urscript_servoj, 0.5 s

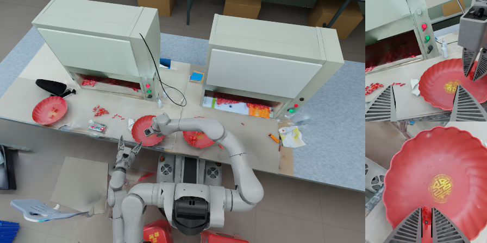R joints 15 16 -111 -74 42 -46 41, 462 251 52, 21 19 -96, 80 53 28, 18. L joints 147 -2 -40 -158 -8 24 -26, 361 391 147, 92 3 -38, -10 -95 -30, 119. Camera -118 33 1321, 48 3 -88, 8 -100 0
servoj([0.2596, 0.2820, -1.9453, -1.2860, 0.7357, -0.8026, 0.7229]) # right
rq_move(218) # right
servoj([2.5677, -0.0276, -0.6938, -2.7650, -0.1462, 0.4275, -0.4456]) # left
rq_move(3) # left

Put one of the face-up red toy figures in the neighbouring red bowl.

servoj([0.1821, 0.2996, -1.9307, -1.2326, 0.6396, -0.7995, 0.7552]) # right
rq_move(225) # right
